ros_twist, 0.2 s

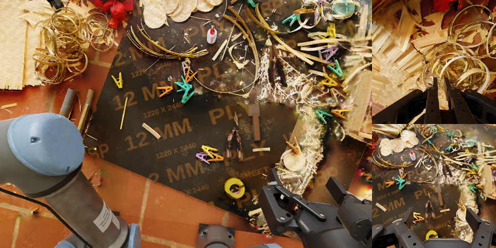R 374 -287 422, 48 -1 -88, -1 -100 1, 88. L 793 422 108, -14 32 -94, -73 -68 -12, 14. Camera 438 -109 763, 0 6 -100, 11 -99 -6

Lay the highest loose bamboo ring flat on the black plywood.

right_twist: {linear: {x: 0.000, y: 0.000, z: 0.000}, angular: {x: 0.00, y: 0.00, z: 0.00}}
right_gripper: {position: 0.088}
left_twist: {linear: {x: -0.008, y: 0.012, z: -0.041}, angular: {x: 0.00, y: 0.00, z: 0.04}}
left_gripper: {position: 0.014}
